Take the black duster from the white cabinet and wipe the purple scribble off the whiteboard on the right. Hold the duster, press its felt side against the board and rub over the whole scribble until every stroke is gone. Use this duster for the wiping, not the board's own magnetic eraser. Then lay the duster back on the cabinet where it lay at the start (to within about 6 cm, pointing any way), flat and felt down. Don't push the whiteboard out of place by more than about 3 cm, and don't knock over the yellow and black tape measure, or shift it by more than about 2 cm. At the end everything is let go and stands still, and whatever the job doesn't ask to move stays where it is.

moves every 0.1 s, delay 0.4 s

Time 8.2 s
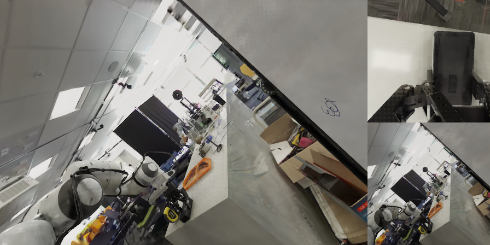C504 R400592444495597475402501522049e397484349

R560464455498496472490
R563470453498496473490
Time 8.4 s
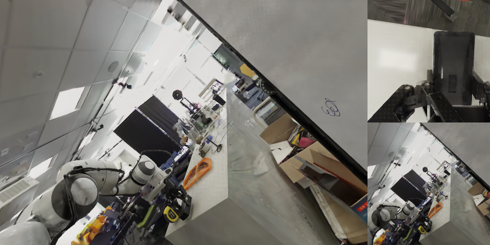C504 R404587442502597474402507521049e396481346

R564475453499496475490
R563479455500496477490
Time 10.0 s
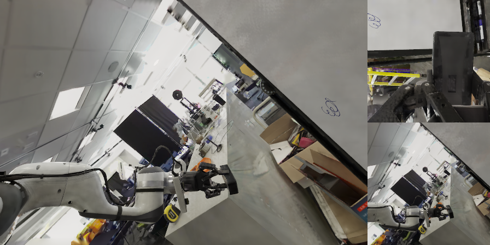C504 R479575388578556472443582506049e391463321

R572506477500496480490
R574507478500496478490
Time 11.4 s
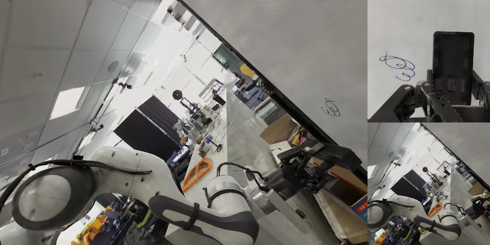C504 R539590350598505479494600500049e421484332

R513488516500498495490
R511490514500498495490
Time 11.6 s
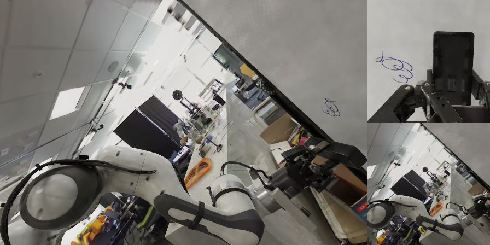C504 R541590350598505479495600500049e422486333

R507494510500499496490
R503498506
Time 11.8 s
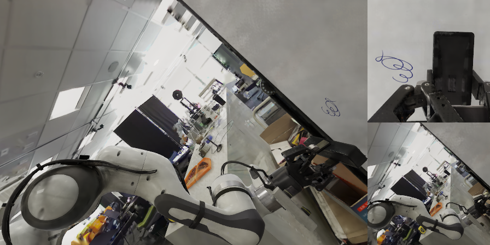C504 R542590351598504479496600500049e422486333

R500500503
hold
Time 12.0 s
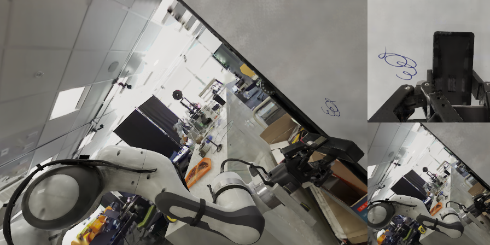C504 R544588352598503480497600500049e423486333

hold
hold
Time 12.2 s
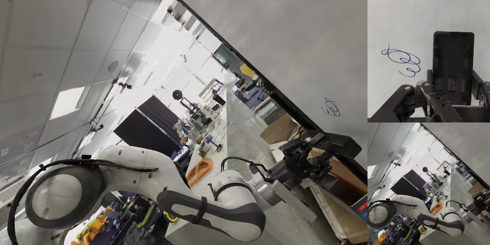C504 R545587354598501480499600500049e423487334

R499499499
hold
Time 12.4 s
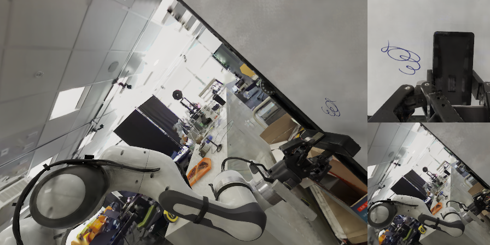C504 R545588355598500480500600500049e423488334

R506499495
R514499492
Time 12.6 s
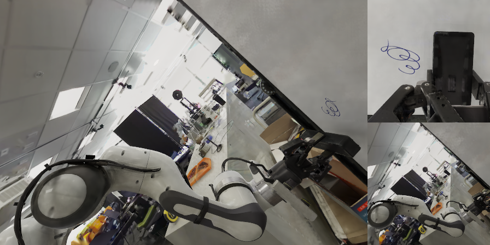C504 R545588355598500480500600500049e423488334

R520498490
R525499489
R525500490
R522500493
R518497496
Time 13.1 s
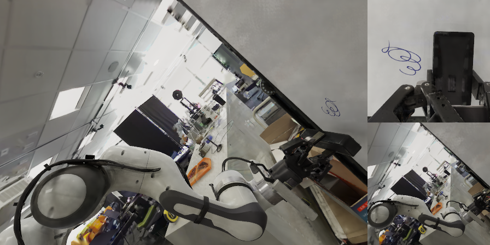C504 R546587354598499480501600500049e424488334

R514494499499499503490
R512489500499499503490
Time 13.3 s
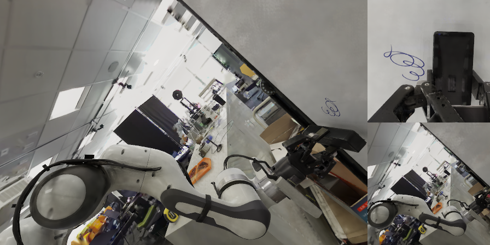C504 R549586352598498480502600500049e425489333

R510485500499499503490
R509478499498499504490
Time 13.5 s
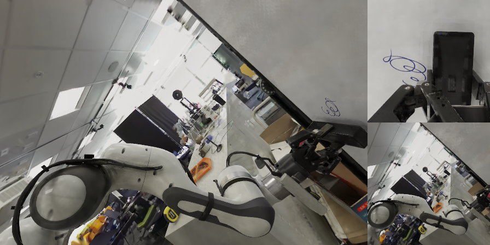C504 R552585351598498480503600501049e426489333

R508473498498500504490
R506467498498500504490
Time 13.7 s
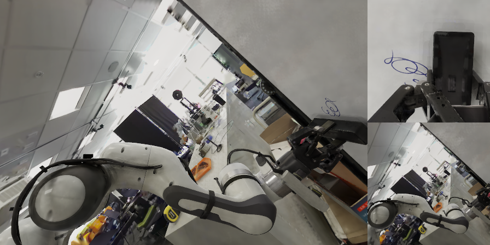C504 R554583351598497480503600501049e426489332

R505460497
R504456495
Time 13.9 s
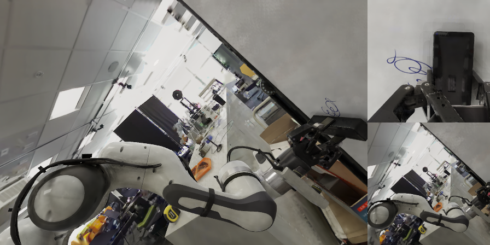C504 R555582351598497480503600502049e426489332

R504454493
R504455492
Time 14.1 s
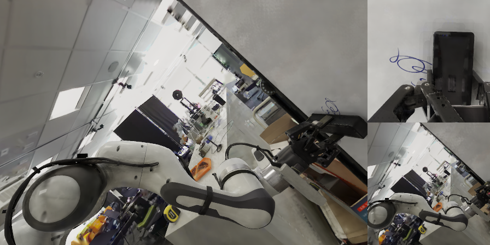C504 R555580352598499480501600501049e425487331

R505456492
R504458491
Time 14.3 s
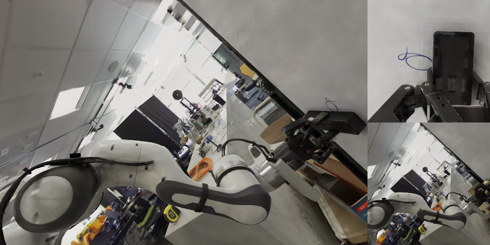C504 R555577353598499481501600501049e424485330

R505458491e486480483
R506456491498501502490
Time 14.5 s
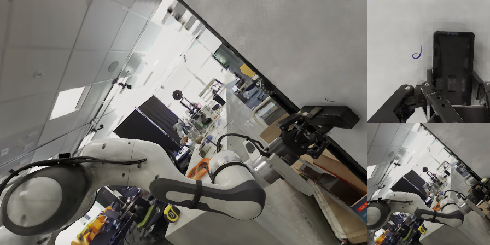C504 R555572353598499481501600502049e422483329

R504455491
R506457490e486480482
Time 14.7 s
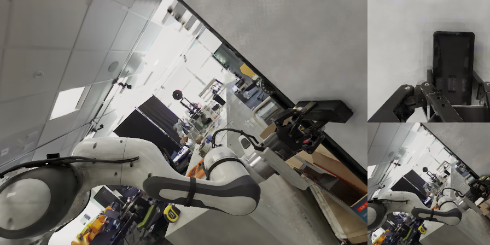C504 R555567353598499481501600502049e420480327

R507455491
R508467490
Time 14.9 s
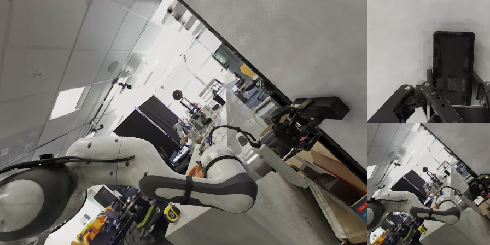C504 R555564353598499481501600502049e420479326

R508483490
R507499490
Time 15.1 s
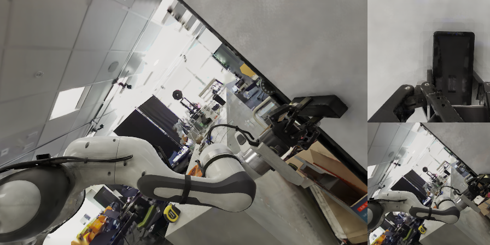C504 R555563353598499481501600502049e419478326

R508509490
R509518491
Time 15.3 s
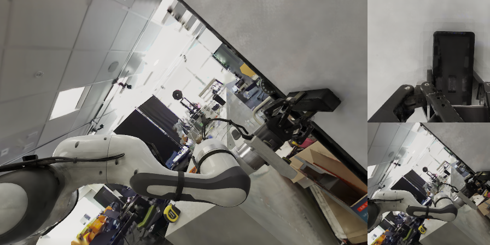C504 R556557354598499481501600502049e417476324

R509526491
R509531492
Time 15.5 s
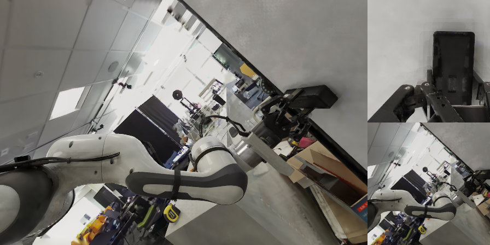C504 R556556353598499481501600502049e416475323

R510533494
R510532497
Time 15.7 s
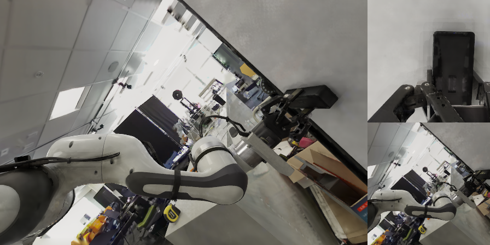C504 R556556353598499481501600502049e416475323

R511531498
R512530500
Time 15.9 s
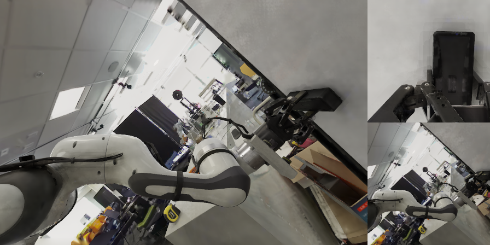C504 R556559352598500481500600501049e417476324

R511530501
R510531502
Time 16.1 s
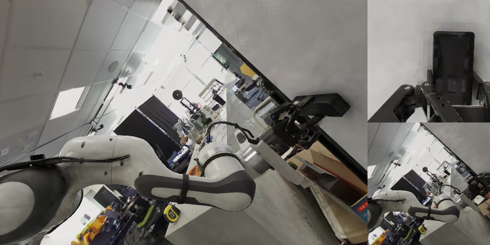C504 R556564351598500480500600500049e419478325

R512530502
R513522502
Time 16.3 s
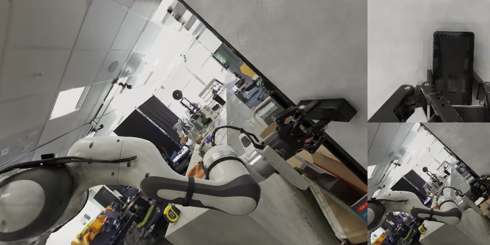C504 R556568351598500480500600500049e421480327

R514520502
R515517502
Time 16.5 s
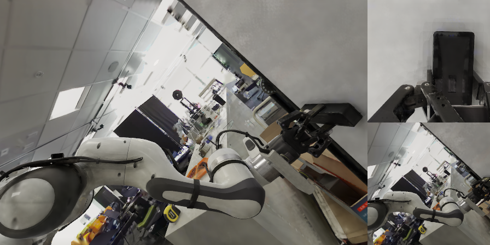C504 R556572351598501480499600500049e422482328

R515516502
R515515501
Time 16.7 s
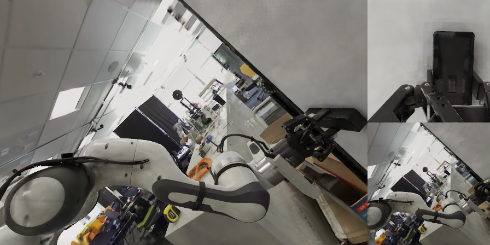C504 R556576351598501480499600500049e424485329

R514515501e512516503
R516516501
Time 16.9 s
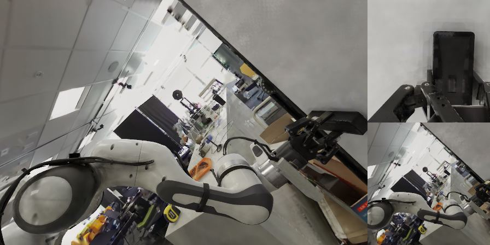C504 R556579351598501480499600500049e425486330

R516516501
R515515500
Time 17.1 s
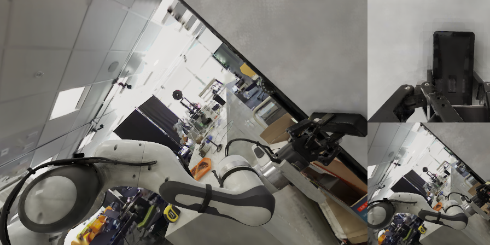C504 R556580351598500480500600500049e425487331

R516512500e512514501
R517511500
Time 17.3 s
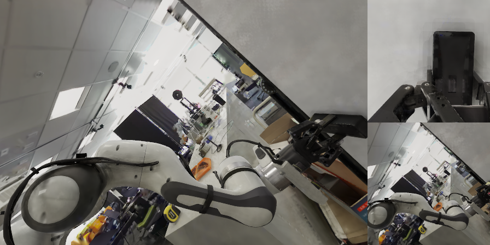C504 R556582351598500480500600500049e426488331

R516508500
R515505499
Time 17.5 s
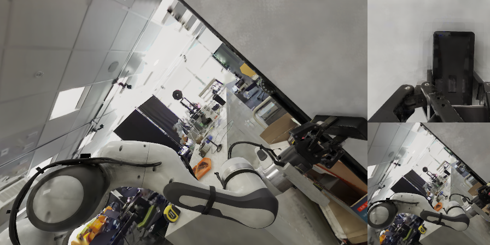C504 R556583351598500480500600500049e426489332

R500500500
hold
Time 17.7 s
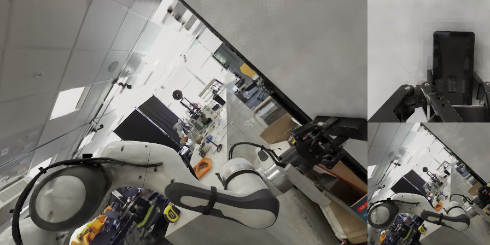C504 R556584351598500480500600500049e427490332

hold
hold
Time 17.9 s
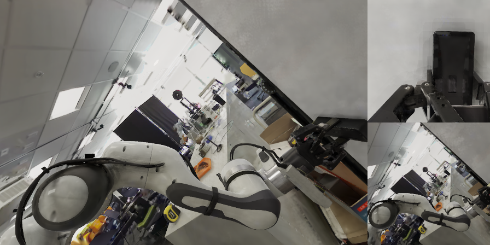C504 R556585351598500480500600500049e427490332

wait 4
R489495504
R477489509
R456482518500501506490
R438476524501502512490
R425472528501504519490
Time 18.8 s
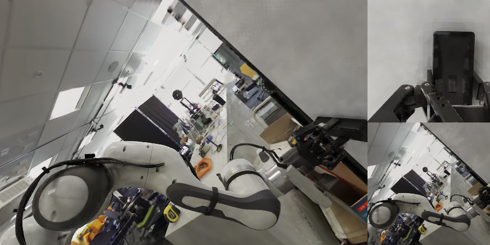C504 R556585351598500480500600500049e427490332

R419470530500504523490
R418471530500503525490
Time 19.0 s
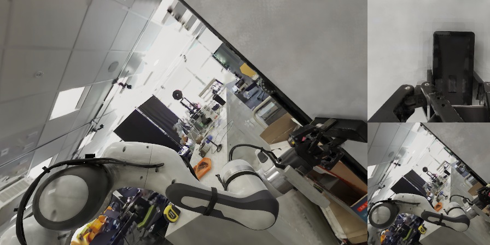C504 R555585353598500481500600500049e426489333

R418474529500503525490
R419479529500502524490
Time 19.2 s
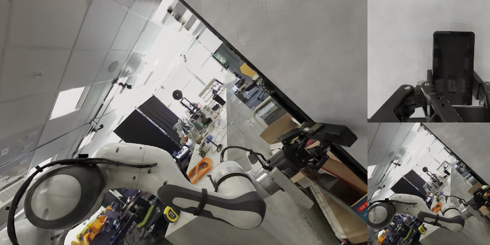C504 R547583358598504480496600502049e422485333

R421482530500502523490
R422485532500501522490
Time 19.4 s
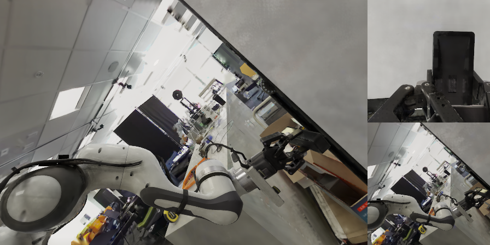C504 R537579364597514478486599503049e415478330

R423486534500501522490
R424488536500501521490
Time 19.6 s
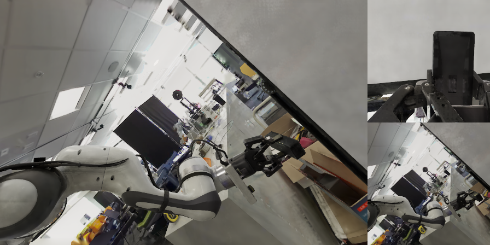C504 R526575370594525476476597504049e409472327

R425488538500500521490
R427489538500500520490
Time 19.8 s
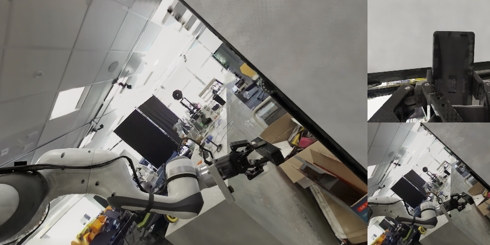C504 R515573375591534475466594506049e403468324

R428488538499501519490
R429488540499501519490
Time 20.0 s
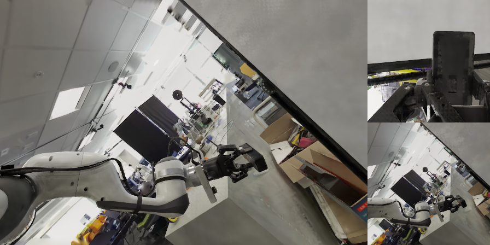C504 R504572381586543474457590507049e398466322

R430489543500501519490
R431491545500501520490
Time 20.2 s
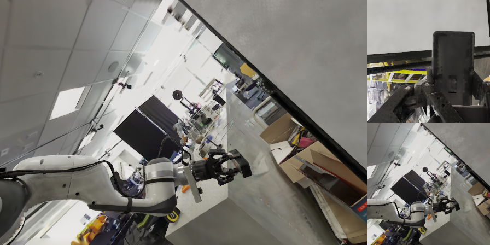C504 R493571387582552474448585508049e395464321

R432492545500501520490
R433494547500501520490
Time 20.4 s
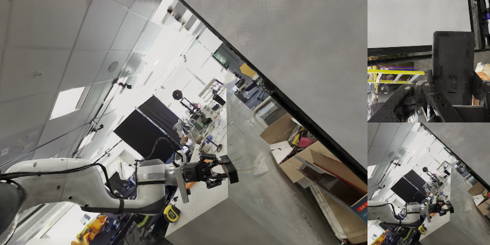C504 R482570393576559473441580509049e392463321

R433497549500501521490
R432501551500501522490
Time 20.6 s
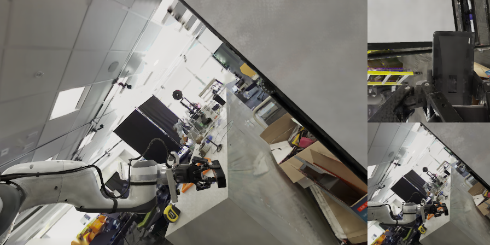C504 R471569399571566473434575510049e389463321

R432505553500501523490
R432508554500501524490
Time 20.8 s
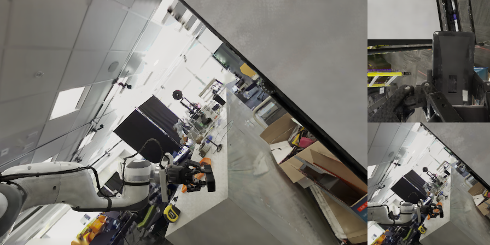C504 R461568405564572473428569512049e388463322

R433510555500501524490
R433514556501501526490
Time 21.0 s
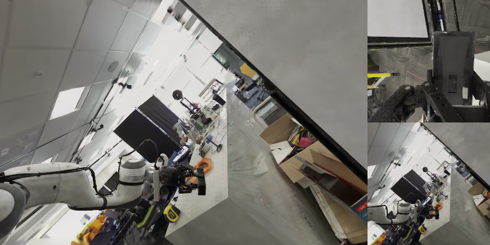C504 R450567411557577473423562513049e387463324

R433517556501502528490
R436522554502502530490
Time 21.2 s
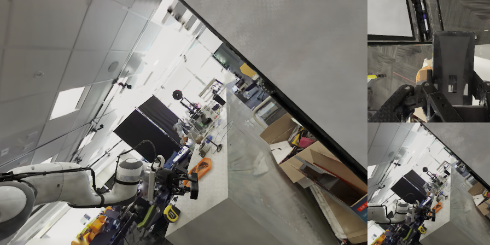C504 R440568417549583473417554515049e387465327

R440526552502502531490
R452528544502502530490
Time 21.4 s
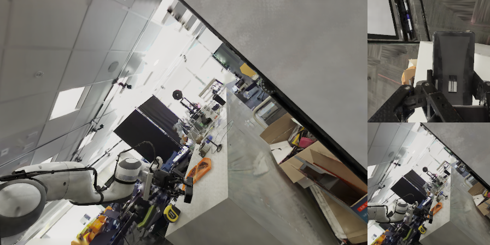C504 R430569424540588472412545516049e388467331

R462529537502501528490
R475531528502500521490
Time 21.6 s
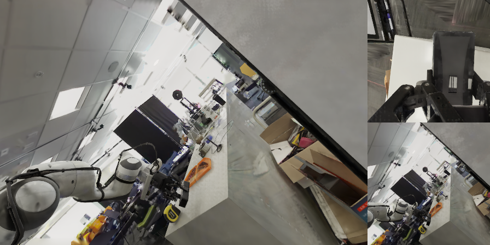C504 R420572430528592473408534518049e389470336

R483532523502500514490
R489528519503499509490
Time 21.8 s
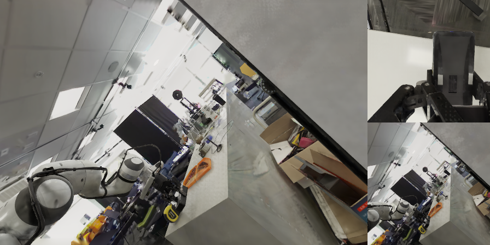C504 R411576436515595473404521520049e392474341

R491524517504499507490
R493516515504499505490
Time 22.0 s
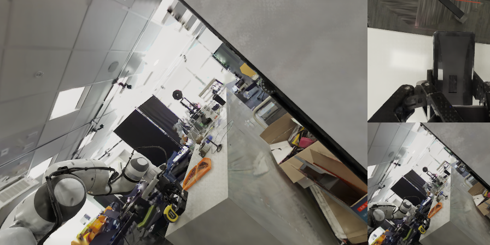C504 R406582440504596472403510521049e394478345

R496510514504499504490e500506506
R497505513504499504490
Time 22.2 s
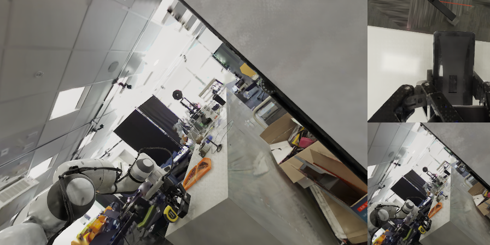C504 R404587441499596471403506522049e396482347

R497504513504499503490
R497503513504499503521
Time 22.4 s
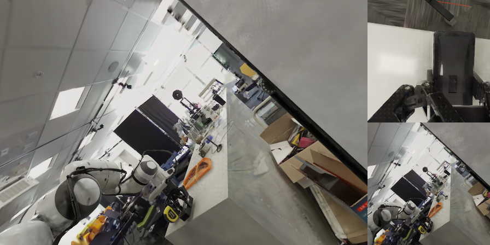C504 R403592441497596471402504522049e397484349

R497503512504499503521
R498503512504499503521
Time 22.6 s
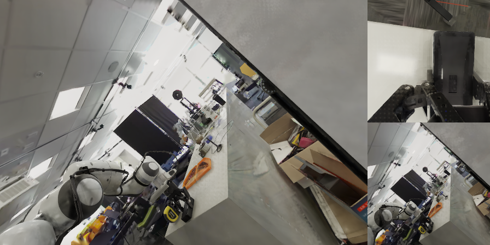C504 R403593442497596471402503522049e397484349

R498502511504499503515
R498500511504499503506
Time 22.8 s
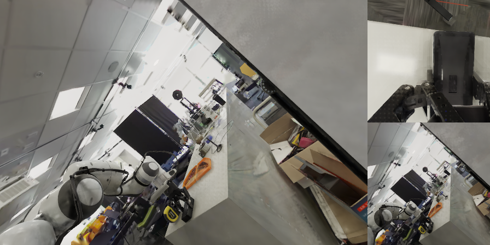C504 R403593442497596471402503522049e397484349

R498499511503499503500
R498499509503499503500
